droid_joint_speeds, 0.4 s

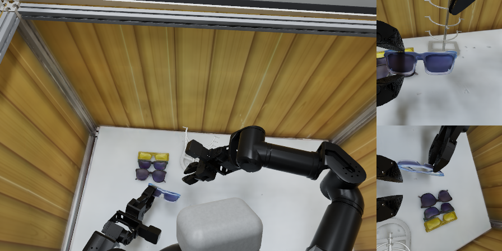R joints -83 -36 89 -113 -87 53 0, 362 61 191, 2 56 -83, 96 -24 -14, 22. L joints 47 26 8 -136 -63 -11 -34, 312 186 118, 67 -39 -63, -60 21 -77, 40. Camera 41 60 1270, 45 -1 -89, 2 -100 1

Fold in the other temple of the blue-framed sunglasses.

[-0.05, -0.07, 0.03, -0.11, 0.12, 0.01, 0.10, 0.75, -0.07, -0.02, -0.01, 0.03, 0.03, 0.11, -0.21, 0.68]
